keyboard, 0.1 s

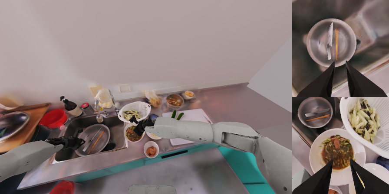R -72 684 336, -44 85 29, 55 1 83, 46. L -510 753 265, 13 91 40, 95 0 -31, 29. Base. Camera 998, 0 69 72, 100 0 0

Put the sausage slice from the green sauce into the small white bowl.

R> a10 r3 w1 q1 j1
